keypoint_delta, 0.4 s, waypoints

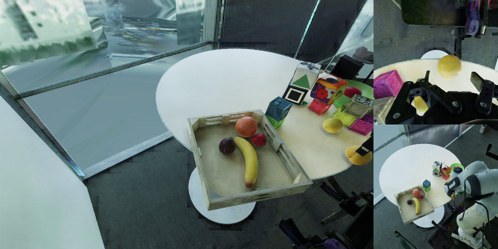R 541 436 327, 0 100 1, -84 1 -55, 85. Camera 503, 0 72 69, 100 0 0

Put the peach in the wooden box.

R499543499504502497496499492
